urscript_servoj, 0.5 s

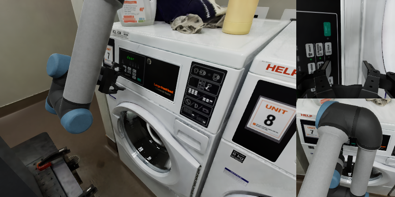R joints -187 -2 120 -266 -85 87, 513 92 -196, 84 -2 -54, -54 1 -84, 55. Camera 140 -415 140, 59 57 -57, 68 -73 -3
servoj([-3.2634, -0.0359, 2.1021, -4.6407, -1.4901, 1.5140])
rq_move(89)

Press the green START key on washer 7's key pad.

servoj([-3.5118, -0.0025, 2.1507, -4.6933, -1.2813, 1.3742])
